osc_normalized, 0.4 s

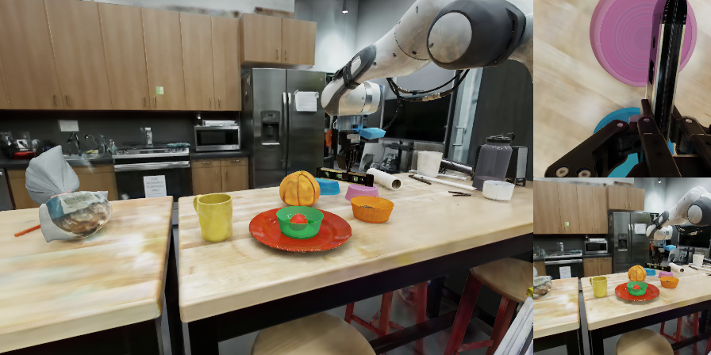R 590 -189 81, -1 1 -100, -20 98 1, 16. Camera 45 582 299, 78 -58 -24, -60 -80 -1

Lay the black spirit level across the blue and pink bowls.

[-0.003, -0.004, 0.005, 0.004, -0.001, -0.001, 1.00]
